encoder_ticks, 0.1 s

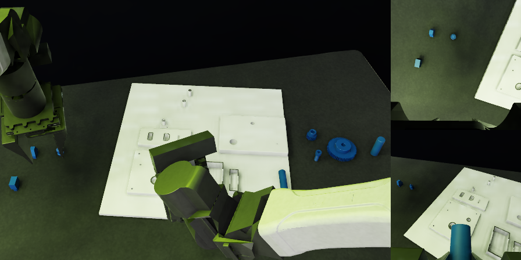R joints 55 76 33 9 39 21, 268 -31 102, 89 17 -43, 20 -98 2, 29. L joints -9 109 104 -76 -1 -14, 345 187 159, 15 0 -99, 8 -100 1, 48. Camera -131 12 717, 65 -12 -75, -19 -98 0
2675,2910,2424,2153,2494,2289,29,1944,3291,3227,1184,2032,1893,48

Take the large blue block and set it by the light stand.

2728,2991,2511,2181,2544,2300,0,1867,3235,3203,1182,1991,1744,49
